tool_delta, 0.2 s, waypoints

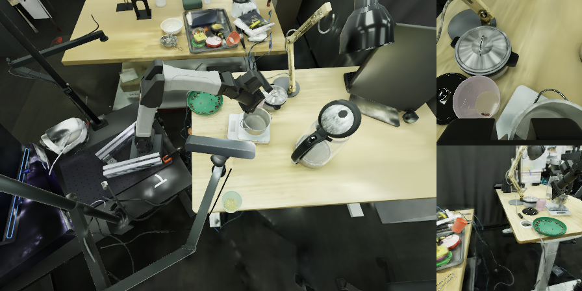R 145 734 556, 60 74 30, 42 2 -91, 6. Camera 831, 0 89 46, 100 0 0

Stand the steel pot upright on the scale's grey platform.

R495492506501502495494
